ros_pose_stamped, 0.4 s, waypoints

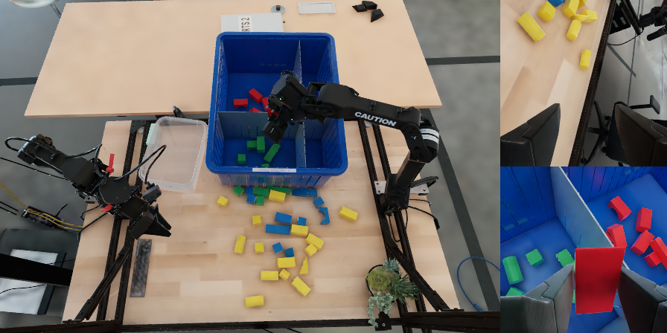R 210 -56 269, 46 44 -77, 81 -56 16, 28. L -127 254 222, -43 -70 -57, -61 -25 76, 41. Camera -334 20 1026, 44 0 -90, -2 -100 -1
right_pose: {position: {x: 0.2098, y: -0.0562, z: 0.2694}, orientation: {x: -0.819, y: -0.462, z: -0.329, w: 0.086}}
right_gripper: {position: 0.0284}
left_pose: {position: {x: -0.1272, y: 0.2539, z: 0.2223}, orientation: {x: 0.788, y: -0.406, z: -0.035, w: 0.461}}
left_gripper: {position: 0.0405}

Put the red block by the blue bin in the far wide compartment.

right_pose: {position: {x: 0.3567, y: -0.0150, z: 0.2263}, orientation: {x: -0.842, y: -0.398, z: -0.318, w: 0.177}}
right_gripper: {position: 0.0126}
left_pose: {position: {x: -0.1271, y: 0.2539, z: 0.2222}, orientation: {x: 0.788, y: -0.405, z: -0.035, w: 0.462}}
left_gripper: {position: 0.0411}
